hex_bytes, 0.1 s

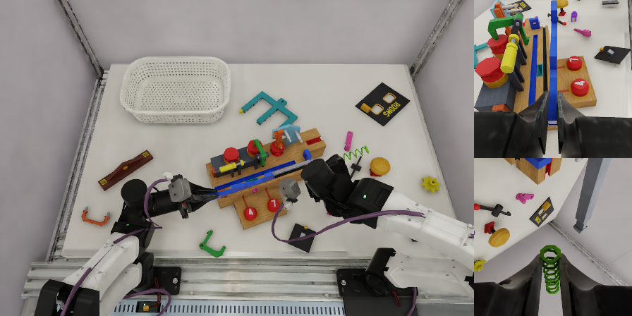R 239 765 433, 2 61 79, -37 -74 57, 20. L -67 815 370, 96 1 28, 28 13 -95, 9. Camera 958, -1 86 50, 100 1 0

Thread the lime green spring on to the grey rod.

7F07FA8027F87FB807EBA800800800800800800FFF
